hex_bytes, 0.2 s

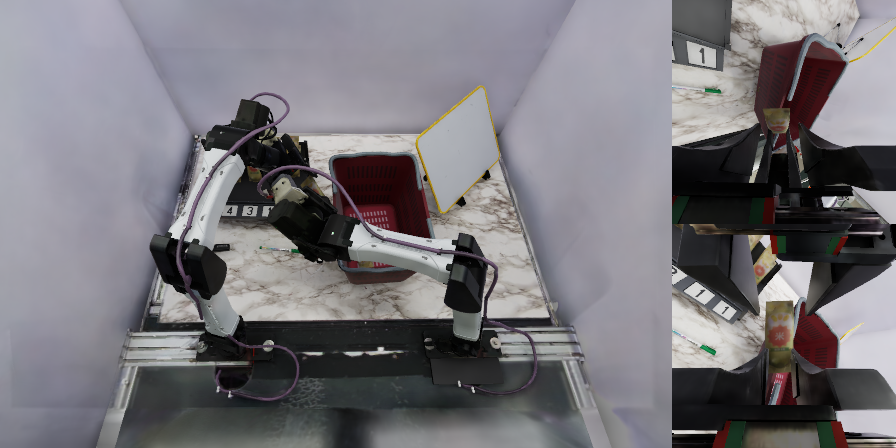R -40 708 470, -9 38 92, 71 -63 33, 31. L -82 679 520, 53 78 34, 71 -63 33, 60. Camera 957, 0 87 50, 100 0 0

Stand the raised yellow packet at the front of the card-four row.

8017FC803800800800B5F7FF7F98048017FD807519
